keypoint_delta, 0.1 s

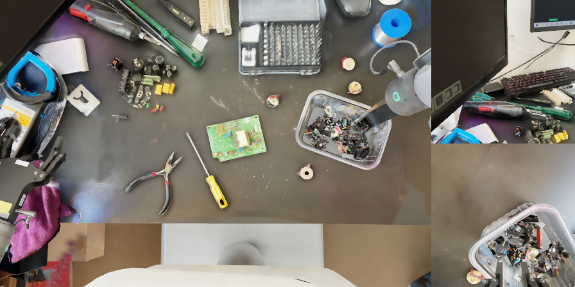R 214 791 155, -18 98 -2, -80 -16 -58, 19. L -335 700 112, 25 27 93, 97 1 -26, 70. Camera 855, -6 99 15, 100 6 0

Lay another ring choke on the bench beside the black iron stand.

R482471498527501502511506510
